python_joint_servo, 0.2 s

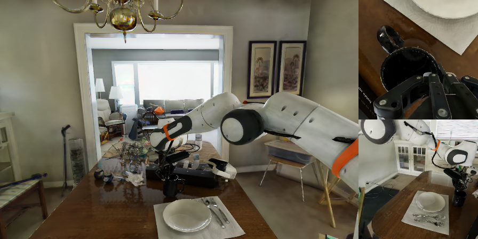R joints -9 62 -5 -58 8 120 -10, 765 -152 100, 1 4 -100, 11 99 4, 7. Camera 138 536 611, 60 -78 -18, -79 -61 -1
arm.servo_j([-0.159, 1.086, -0.082, -1.004, 0.132, 2.101, -0.169])
arm.gripper.move(0.007)

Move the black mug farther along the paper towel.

arm.servo_j([-0.147, 1.148, -0.080, -0.929, 0.091, 2.093, -0.261])
arm.gripper.move(0.000)
